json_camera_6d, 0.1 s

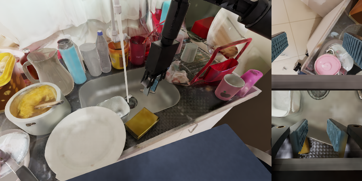R 58 -3 531, -16 69 71, 73 -40 55, 33. L -582 120 232, -14 43 89, 53 -73 43, 84. Base. Head -19 47. Camera 573, 3 -67 -74
{"right": {"position": [0.058, -0.003, 0.531], "rotation": [-0.660, -0.611, 0.437, 0.733, -0.397, 0.552], "gripper": 0.033}, "left": {"position": [-0.582, 0.120, 0.232], "rotation": [-0.840, -0.528, 0.125, 0.525, -0.733, 0.433], "gripper": 0.084}, "base": [0.000, 0.000, 0.000], "head": [-0.329, 0.820]}

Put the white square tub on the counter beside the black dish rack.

{"right": {"position": [0.010, 0.010, 0.542], "rotation": [-0.582, -0.636, 0.507, 0.799, -0.328, 0.505], "gripper": 0.035}, "left": {"position": [-0.582, 0.119, 0.232], "rotation": [-0.840, -0.528, 0.125, 0.525, -0.733, 0.432], "gripper": 0.084}, "base": [0.000, 0.000, 0.000], "head": [-0.328, 0.819]}
